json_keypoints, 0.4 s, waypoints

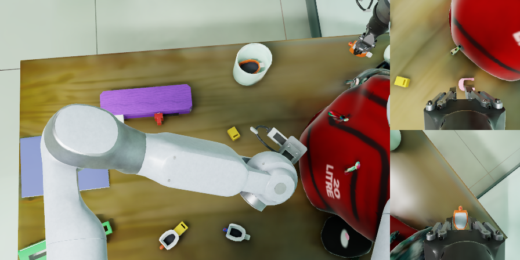R 647 -419 49, 3 4 -100, 79 -62 -1, 33. L 343 -164 30, 19 -20 -96, -74 -67 0, 18. Camera 121 43 1229, 28 -2 -96, -9 -100 0
{"right": {"points": [643.3, -424.5, 169.0, 626.0, -402.8, 49.4, 667.5, -435.5, 49.1]}, "left": {"points": [321.0, -140.2, 145.2, 329.1, -177.0, 29.7, 357.5, -151.2, 29.8]}}

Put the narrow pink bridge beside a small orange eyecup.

{"right": {"points": [643.1, -424.6, 169.1, 638.9, -412.9, 49.3, 654.7, -425.3, 49.2]}, "left": {"points": [326.6, -146.7, 131.6, 334.5, -183.8, 16.1, 362.5, -158.0, 16.0]}}
